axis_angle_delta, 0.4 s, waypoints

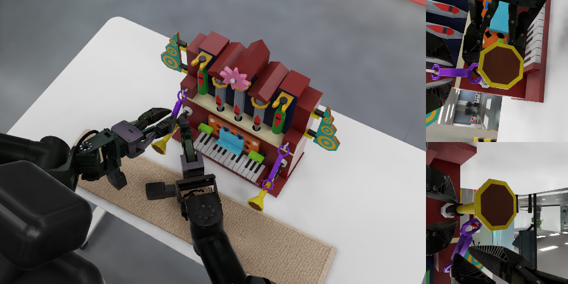R 549 90 103, 74 68 -1, 2 -1 100, 26. L 523 105 166, 94 -26 -24, 22 96 -18, 21. Camera 5 -327 1204, 42 25 -87, 51 -86 0

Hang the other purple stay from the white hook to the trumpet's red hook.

right position: -5.9 -5.5 1.1; rotation: -0.82 0.57 0.07 0.3; gripper: 4.7
left position: -6.8 3.0 2.8; rotation: 0.78 0.41 -0.48 0.1; gripper: 4.5
